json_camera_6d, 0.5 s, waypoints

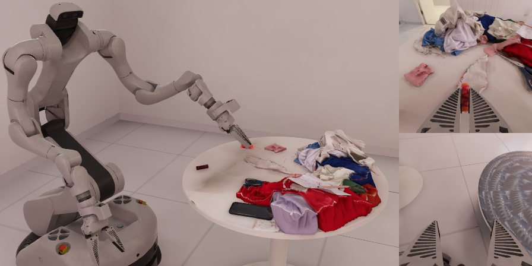R -340 473 1735, 39 92 0, -58 25 -77, 119. L 219 50 2071, 68 73 5, -28 33 -90, 16. Base. Camera 836, 0 -94 -34
{"right": {"position": [-0.340, 0.473, 1.735], "rotation": [0.710, -0.304, -0.635, -0.583, 0.250, -0.773], "gripper": 0.119}, "left": {"position": [0.219, 0.050, 2.071], "rotation": [0.678, -0.597, -0.429, -0.282, 0.327, -0.902], "gripper": 0.016}, "base": [0.000, 0.000, 0.000]}

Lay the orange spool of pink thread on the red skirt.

{"right": {"position": [-0.340, 0.473, 1.735], "rotation": [0.710, -0.304, -0.635, -0.583, 0.250, -0.773], "gripper": 0.119}, "left": {"position": [0.231, 0.107, 1.901], "rotation": [0.631, -0.596, -0.497, -0.372, 0.329, -0.868], "gripper": 0.012}, "base": [0.000, 0.000, 0.001]}
